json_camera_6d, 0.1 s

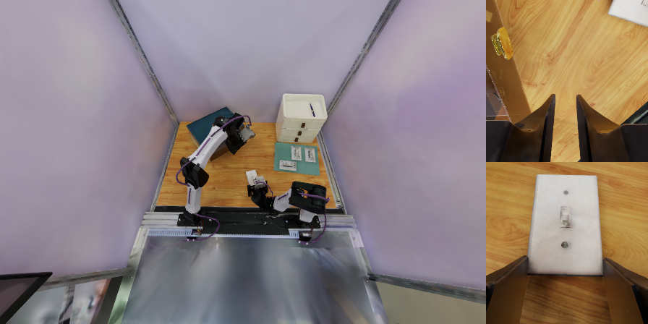R 75 147 988, -24 -63 74, 97 -23 12, 70. L -52 -63 897, 25 34 91, 49 77 -42, 18. Camera 954, 0 -50 -86
{"right": {"position": [0.075, 0.147, 0.988], "rotation": [-0.097, -0.744, -0.661, 0.966, -0.232, 0.119], "gripper": 0.070}, "left": {"position": [-0.052, -0.063, 0.897], "rotation": [0.837, -0.547, -0.027, 0.487, 0.766, -0.420], "gripper": 0.018}}

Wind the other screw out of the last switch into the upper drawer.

{"right": {"position": [0.075, 0.147, 0.988], "rotation": [-0.097, -0.743, -0.662, 0.966, -0.230, 0.117], "gripper": 0.056}, "left": {"position": [-0.035, -0.044, 0.907], "rotation": [0.843, -0.529, 0.091, 0.515, 0.749, -0.418], "gripper": 0.018}}
